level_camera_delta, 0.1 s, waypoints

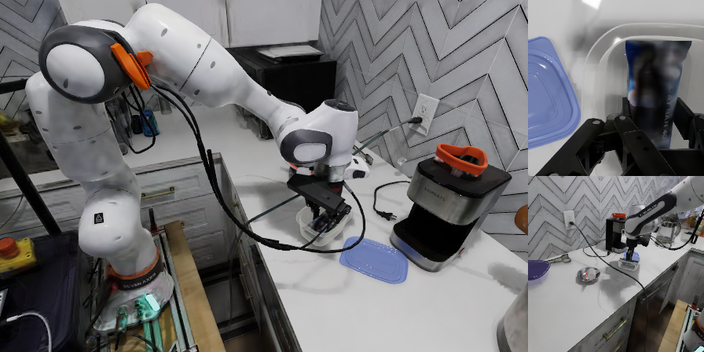R 158 539 534, 0 100 0, -70 0 71, 44. Camera 583, -1 58 82, 100 2 0

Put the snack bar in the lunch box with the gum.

R503502500500501500460
